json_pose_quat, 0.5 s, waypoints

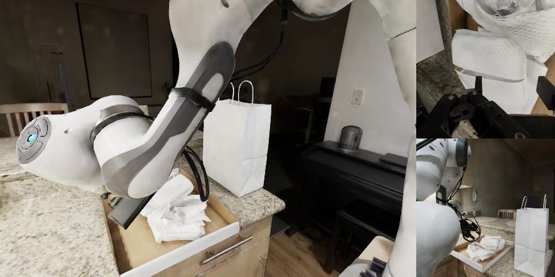R 519 257 1, 44 -60 -67, -5 73 -68, 67. Camera 16 418 318, 77 -56 -30, -58 -82 2
{"arm": {"position": [0.519, 0.257, 0.001], "rotation": [0.200, -0.105, 0.908, -0.353], "gripper": 0.067}}

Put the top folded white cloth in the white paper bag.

{"arm": {"position": [0.524, 0.254, -0.012], "rotation": [0.201, -0.108, 0.901, -0.370]}}
